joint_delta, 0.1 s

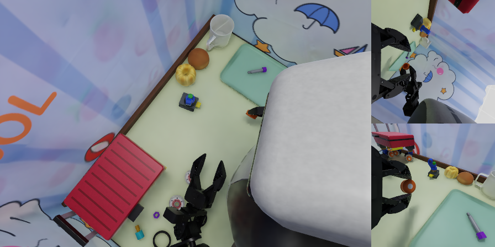R joints 95 -34 -9 -143 -90 -5 3, 110 -220 112, 67 32 -67, -53 -44 -73, 41. L joints 23 48 -48 -101 53 -30 -48, 143 7 148, 26 -95 18, -80 -11 59, 63. Camera 200 85 871, 12 -17 -98, -82 -58 0

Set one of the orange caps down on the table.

R478487516489447521499487 L500500500500501501499501
